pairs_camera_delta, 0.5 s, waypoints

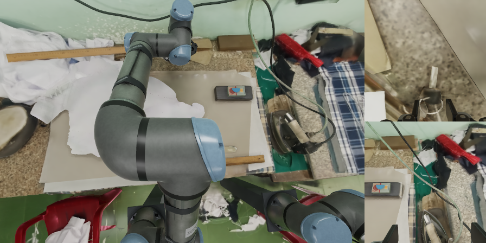R 513 -52 369, -6 -29 95, 100 -4 5, 88. L -55 -331 806, -18 10 98, -54 82 -19, 37. Camera 748, 4 -20 -98

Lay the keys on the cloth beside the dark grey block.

L: position x=-2 y=+6 z=+20 rotation rx=-0.1 ry=+0.0 rz=-0.2
